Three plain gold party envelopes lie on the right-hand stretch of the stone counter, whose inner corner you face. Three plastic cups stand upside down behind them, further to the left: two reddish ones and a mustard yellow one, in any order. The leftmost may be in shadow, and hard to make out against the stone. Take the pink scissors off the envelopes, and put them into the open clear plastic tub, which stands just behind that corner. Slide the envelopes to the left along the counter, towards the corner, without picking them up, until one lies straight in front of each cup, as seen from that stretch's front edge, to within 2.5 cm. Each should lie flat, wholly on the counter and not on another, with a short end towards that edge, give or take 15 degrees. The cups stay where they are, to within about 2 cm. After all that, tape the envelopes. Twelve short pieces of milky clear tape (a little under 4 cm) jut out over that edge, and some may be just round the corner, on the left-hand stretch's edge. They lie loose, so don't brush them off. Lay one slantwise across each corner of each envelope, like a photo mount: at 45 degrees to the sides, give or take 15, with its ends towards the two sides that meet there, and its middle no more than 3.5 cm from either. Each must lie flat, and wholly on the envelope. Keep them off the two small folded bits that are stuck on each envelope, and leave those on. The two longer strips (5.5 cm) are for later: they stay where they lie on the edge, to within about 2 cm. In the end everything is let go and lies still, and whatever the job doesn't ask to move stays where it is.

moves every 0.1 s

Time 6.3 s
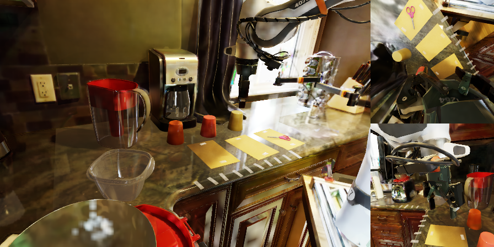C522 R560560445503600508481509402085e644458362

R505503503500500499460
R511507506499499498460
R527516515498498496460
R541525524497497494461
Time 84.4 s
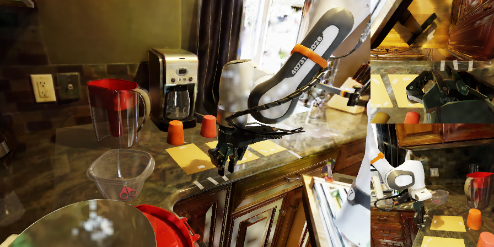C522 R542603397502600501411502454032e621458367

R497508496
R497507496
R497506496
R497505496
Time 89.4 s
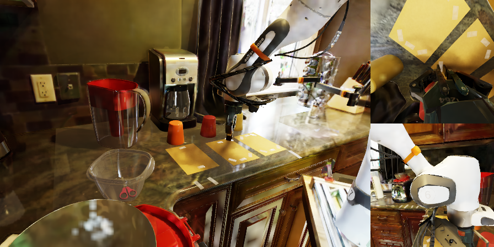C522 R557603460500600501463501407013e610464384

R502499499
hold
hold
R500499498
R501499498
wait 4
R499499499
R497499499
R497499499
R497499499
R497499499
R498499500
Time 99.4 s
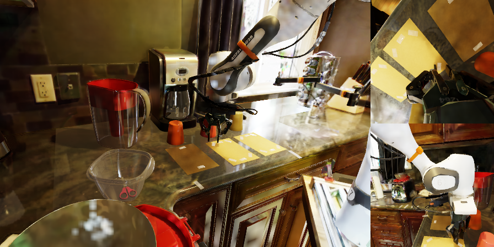C522 R538601451501600499403501524032e605465383

R494488467501488500500
R490492450501482500500
R487495431501475500500
R485496418501471500500
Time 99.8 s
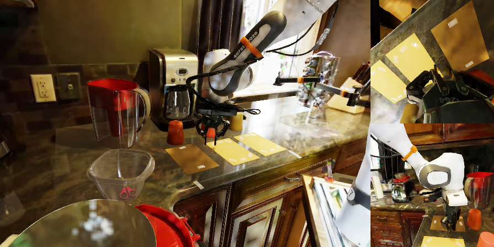C522 R533599440501600498400501510032e606464379

R485496413502469501500
R485495413502468502500
R485495415503467502500
R485496417503467503500
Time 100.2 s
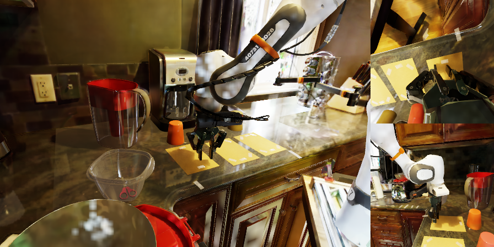C522 R525599409503600497404502474032e609462372

R485498425503469503500
R486500433503472503500
R491507452503478503500
R494513468503484503500
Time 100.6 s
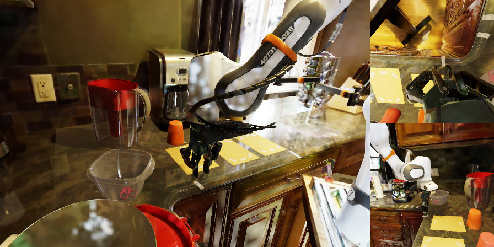C522 R520599388502600498414501449032e609461368

R498515486503490502500
R500517497503495502500
R499515502502497502500
R499512503502498502500
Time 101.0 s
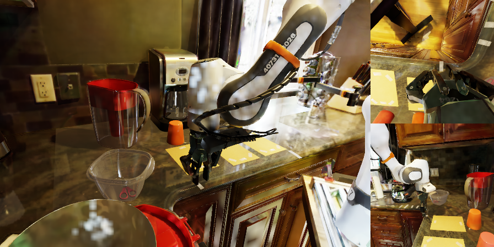C522 R520602385502600498417501445032e607462368

R499509503502498502500
R499507503502499502500
R498506503502499502500
R498506503502499503500
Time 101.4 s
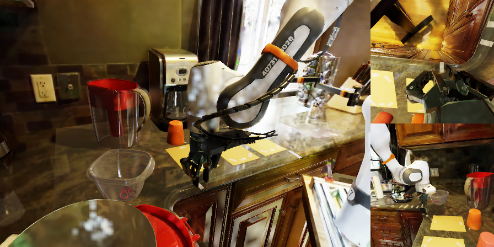C522 R520604385503600498417501445032e606462368

R498505503502499503500
R499504503502499502500
R500504503502499502500
R499503503502499502500
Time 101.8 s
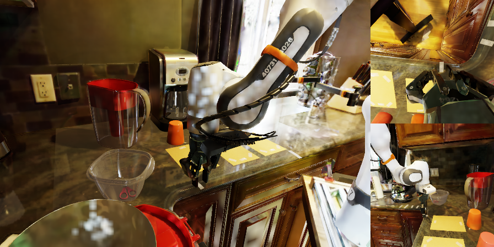C522 R519605385502600499417501444032e606462368

R500503503
R500502501
hold
hold
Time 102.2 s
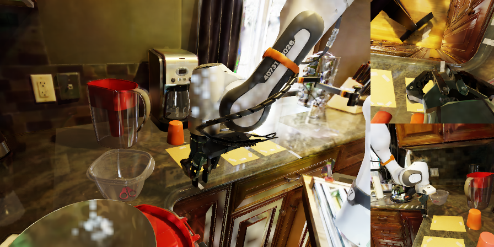C522 R520605386501600500418500443032e606462368

hold
hold
R500501500
R500502500
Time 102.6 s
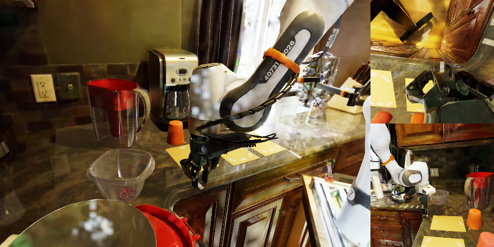C522 R519605386500600500417500444032e606462368

hold
hold
R500501500500500500469
R500501500500500500469
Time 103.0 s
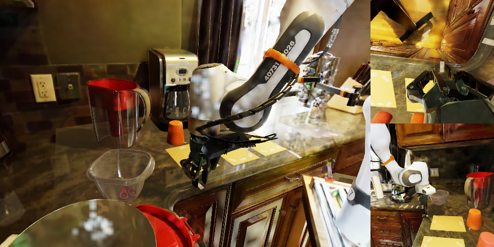C522 R519605386500600500417500444024e606462368

R501501500500500500472
R501502500500500500482
R501502499500500500488
R501502499500500500488
R501502499500500500488
R501502499
R501502499
R501502499
R501502499
R501496499
R501489499
R503479504500504500490
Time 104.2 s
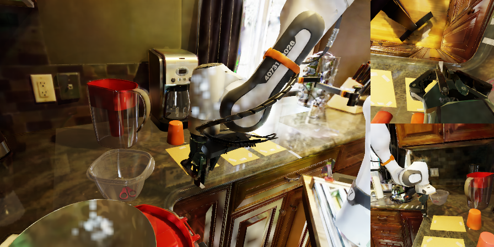C522 R519605386500600500417500444013e606462368

R505469509500508500490
R511471523500519499490
R516475536499528499490
R522483550499539499490
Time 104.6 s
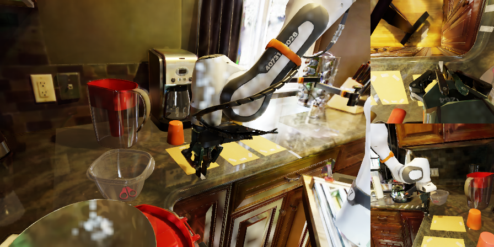C522 R521600393499600501408500462013e610461368

R526489558499546499490
R527493556499547499490
R526495550498544499490
R520499535498534499490
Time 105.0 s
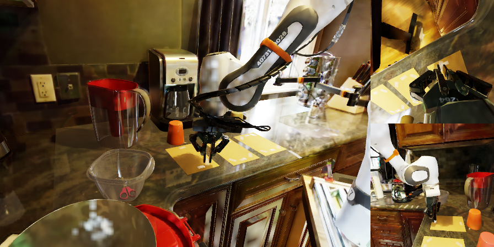C522 R528600411500600502400500506013e612461371

R514503522498525499490
R508506509498515499490
R503508501498508500490
R500508499498504500490
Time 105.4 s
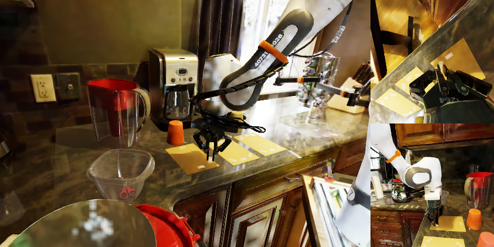C522 R531601415501600501402501522013e611461373

R499507499498502501490
R499504499
R498502499
hold
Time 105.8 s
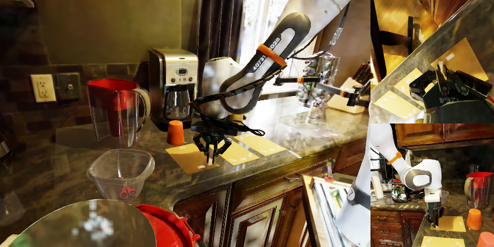C522 R531604415501600501403501522013e610462373

R498498499
R498498499
R499498499
R499498499
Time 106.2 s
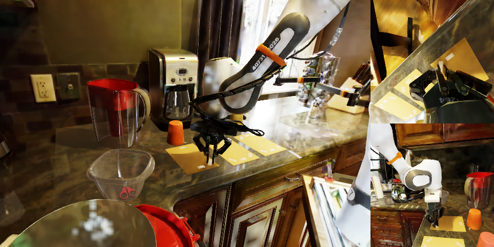C522 R531604415501600500403500524013e610462373

R499498500
R499498499
R499498499
R499498499
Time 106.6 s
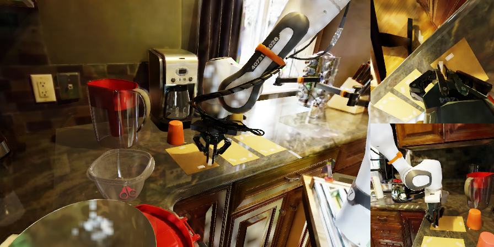C522 R531604415500600500403500524013e610462373

R500498500
R500498500
R500498501
R500498500
R500498500
hold
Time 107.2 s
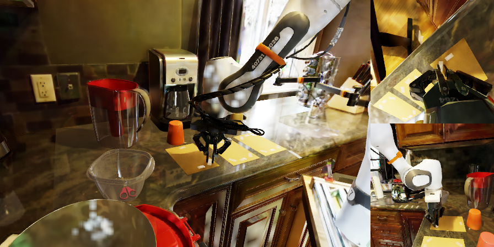C522 R531603415500600500403500523013e610462373

hold
hold
hold
hold
R501500500500500499519
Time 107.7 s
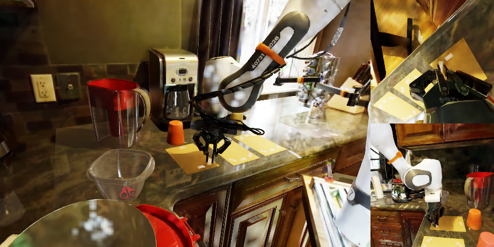C522 R531603415500600500403500523013e610462373

R501500500500500499519
R501499500500500499519
R501499500500500499510
R501493500
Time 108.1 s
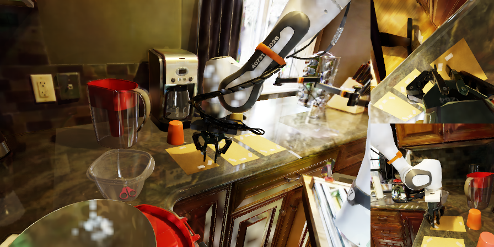C522 R531603415500600500403500523032e610462373

R501487500
R498485496500496500500
R497485492500493500500
R493490481500482500500
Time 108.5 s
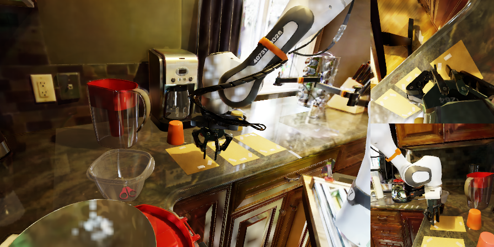C522 R530599414500600499402500519032e612461372

R489494471501472500500
R484498459501461499500
R482500452501454499500
R482501449501450499500
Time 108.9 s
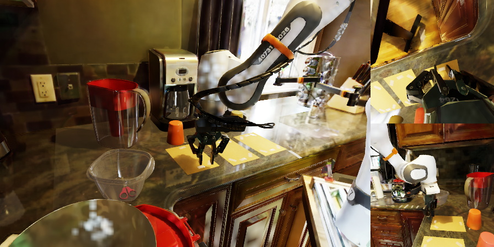C522 R525598401500600499402500481032e612460370

R481501450501449500500
R481501452501448500500
R480501453502448500500
R478501453502447500500
